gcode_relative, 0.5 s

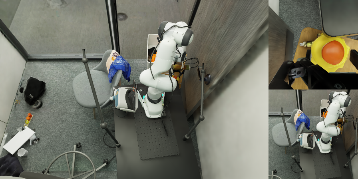R -251 -244 94, 5 39 -92, 99 -10 1, 69. Camera 224 604 1586, -4 -45 -89, -100 10 0

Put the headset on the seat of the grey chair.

G91 G1 X-0.4 Y-0.3 Z-0.1 A0.0 B0.0 C0.0 S68.4
